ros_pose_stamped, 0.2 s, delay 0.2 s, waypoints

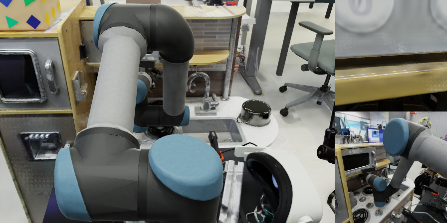R 810 76 174, 97 -15 -17, -16 -99 0, 21. Camera -354 47 726, 84 -4 -55, -3 -100 1
pose: {position: {x: 0.8104, y: 0.0759, z: 0.1738}, orientation: {x: 0.764, y: -0.059, z: 0.641, w: 0.052}}
gripper: {position: 0.0211}

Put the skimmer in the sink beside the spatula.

pose: {position: {x: 0.7848, y: 0.0753, z: 0.1729}, orientation: {x: 0.763, y: -0.061, z: 0.642, w: 0.051}}
gripper: {position: 0.0000}
